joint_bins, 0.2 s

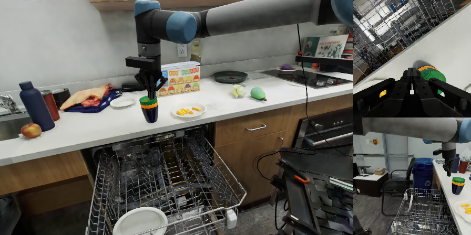R joints -194 -50 55 -105 -93 -110, 806 -81 149, 15 -10 -98, 98 10 14, 1. Camera 444 457 366, 39 -80 -45, -91 -41 -7

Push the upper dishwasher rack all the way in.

149 132 153 98 102 131 1
